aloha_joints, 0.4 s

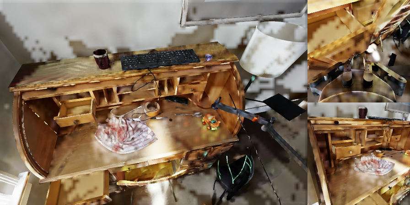R joints -133 -44 131 -185 -129 78, 326 312 71, 53 -35 -77, -56 -83 -1, 36. Camera 177 -14 1054, 66 -14 -74, -22 -98 -1
[-2.330, -0.774, 2.295, -3.235, -2.252, 1.356, 0.42]

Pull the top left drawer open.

[-2.302, -0.810, 2.333, -3.198, -2.225, 1.396, 0.42]
